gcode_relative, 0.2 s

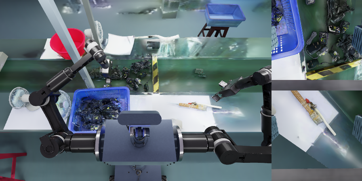R 307 -490 433, 32 -3 -95, 63 -74 23, 84. L 500 197 354, 35 3 -94, 94 -6 35, 84. Camera -140 7 1266, 49 1 -87, 0 -100 -1

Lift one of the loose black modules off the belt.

T2 G91 G1 X5.9 Y-5.1 Z-7.0 A-1.2 B0.0 C1.2 S84.4
